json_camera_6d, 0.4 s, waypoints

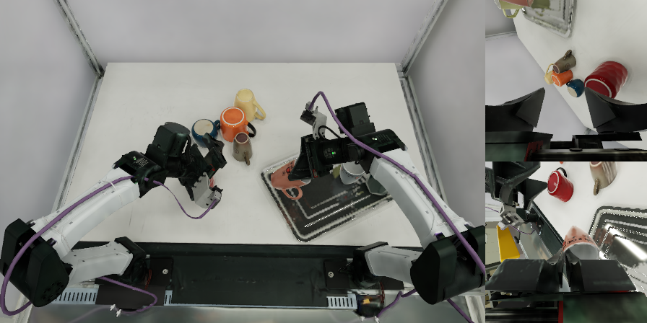R 126 31 837, -77 15 62, 60 -14 79, 6. L -84 -8 899, 64 6 76, -58 68 44, 91. Camera 940, -2 -49 -87
{"right": {"position": [0.126, 0.031, 0.837], "rotation": [-0.208, -0.978, -0.015, 0.601, -0.140, 0.787], "gripper": 0.006}, "left": {"position": [-0.084, -0.008, 0.899], "rotation": [0.497, 0.728, -0.473, -0.583, 0.684, 0.439], "gripper": 0.091}}

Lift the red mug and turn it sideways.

{"right": {"position": [0.200, 0.068, 0.856], "rotation": [-0.410, -0.910, 0.058, 0.755, -0.303, 0.582], "gripper": 0.000}, "left": {"position": [-0.101, -0.003, 0.911], "rotation": [0.546, 0.765, -0.342, -0.777, 0.615, 0.133], "gripper": 0.091}}
